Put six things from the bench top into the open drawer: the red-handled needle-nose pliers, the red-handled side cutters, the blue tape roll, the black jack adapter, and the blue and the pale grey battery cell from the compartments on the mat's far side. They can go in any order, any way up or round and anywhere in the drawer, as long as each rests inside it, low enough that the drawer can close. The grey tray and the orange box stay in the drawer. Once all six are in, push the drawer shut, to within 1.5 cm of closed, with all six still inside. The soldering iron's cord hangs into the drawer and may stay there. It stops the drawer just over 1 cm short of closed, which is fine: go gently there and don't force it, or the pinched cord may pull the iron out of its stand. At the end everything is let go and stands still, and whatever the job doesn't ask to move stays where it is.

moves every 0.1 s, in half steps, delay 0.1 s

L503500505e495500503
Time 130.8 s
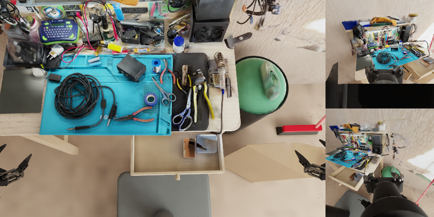C573 R614716287468557575592499540090e610682142 L386715283528557577594501465090e392685143

L512502514500506498500e486498512
L530504528498512498500e470498528
L542506544498516498500e456496544
L557508554499520496500e445492559
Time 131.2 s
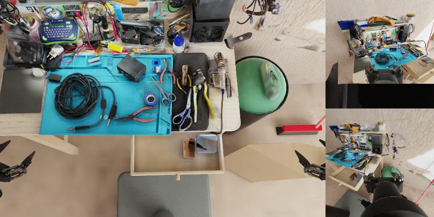C573 R614716287468557575592499540090e610682142 L390715287533557575592500460090e387685148

L570512562497524495500e438488572
L582516566496528497500e433484590
L596518568494532497500e431478604
L604522565492534499500e433472618
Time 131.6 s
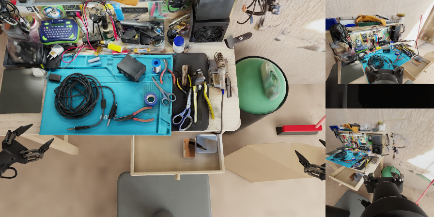C573 R614716287468557575592499540090e610682142 L405718300547558567583497444090e375682163

L611526562490534503500e440464631
L614532554487534506500e450456641
L615536546487536508500e461446648
L612542536486536512500e477438652
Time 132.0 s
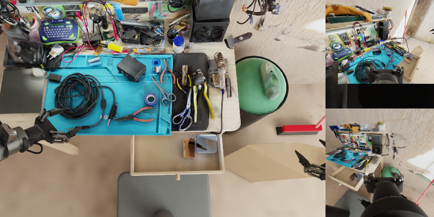C573 R614716287468557575592499540090e610682142 L428723311560564549567494426090e364674190

L605548527486534516500e493434652
L598552520485532518500e509430651
L583552513487530522500e524422645
L571554510488528527500e540420637
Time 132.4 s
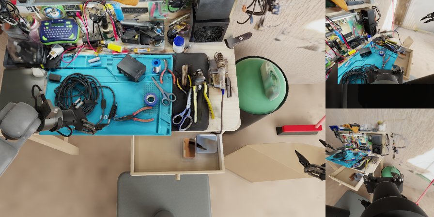C573 R614716287468557575592499540090e610682142 L450733316561574527548492413090e364660221

L558554506490526529500e553422628
L544550506492524529500e563424616
L531548506494522529500e571428601
L521542507496518528500e575432587
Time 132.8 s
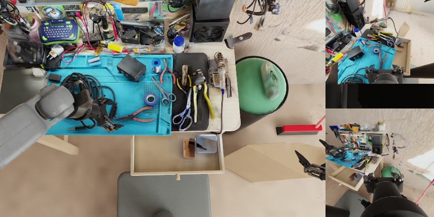C573 R614716287468557575592499540090e610682142 L461742317550585512534493406090e372646244

L511536508498516526500e573440573
L503530508498514526500e570448560
L499524510499510522500e564458547
L496518512501508518500e554466536
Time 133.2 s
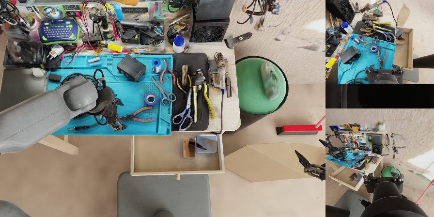C573 R614716287468557575592499540090e610682142 L464750318533594505522497403090e388633260

L495512509502506512500e539476524
L497506506501504506500e522486513
L497502504e509494505
hold
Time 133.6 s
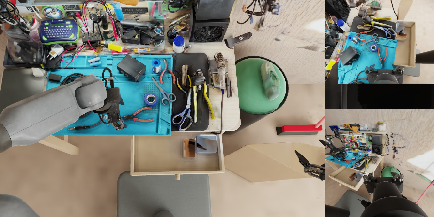C573 R614716287468557575592499540090e610682142 L464752320526597504519499402090e395629265

hold
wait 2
L505524507e508514515
L517572510e519546541
L522590505e520558547
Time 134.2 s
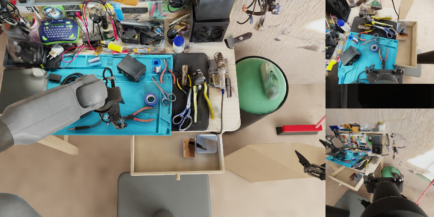C573 R614716287468557575592499540090e610682142 L464755321526597505519500402090e396630266

L513554496e512536528
L506514501
L504500503
hold
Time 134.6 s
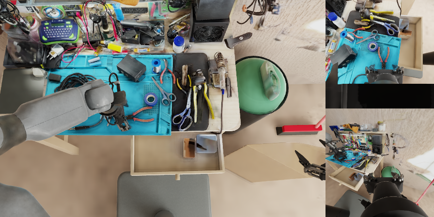C573 R614716287468557575592499540090e610682142 L466765321525597504519499402090e399636271

hold
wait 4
L500500500500502500460
L500500500500502500460
L498500500500500502460
